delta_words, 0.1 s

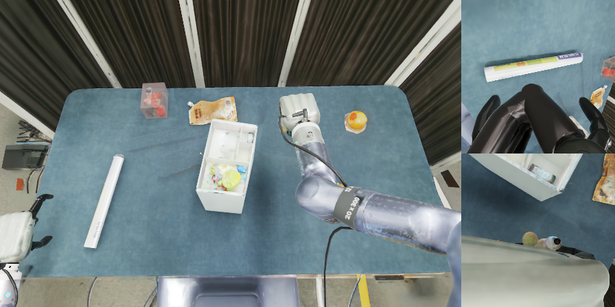R 148 585 343, -12 99 3, -30 -6 95, 35, tips -20 102 109, -42 132 131, -36 79 73, -54 75 74, -70 76 61. L -471 661 110, 24 88 41, 9 -44 89, 98, tips 25 77 129, 39 163 131, 40 84 70, 54 79 61, 67 79 52. Camera 854, 0 91 40, 100 0 0

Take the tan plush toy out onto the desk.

R right 18 down 65 away 1 cw 2 close 35t500500500
